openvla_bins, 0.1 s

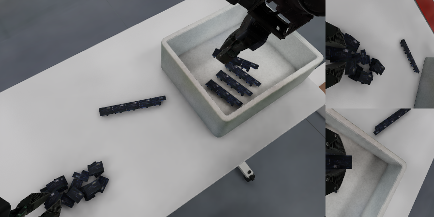R 158 -147 823, -38 25 89, 44 -80 41, 26. L -270 225 751, 35 -26 90, 88 43 -22, 26. Camera 834, 0 -46 -89

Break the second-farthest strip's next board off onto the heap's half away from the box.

138 120 133 128 133 135 0 126 132 131 128 127 128 0
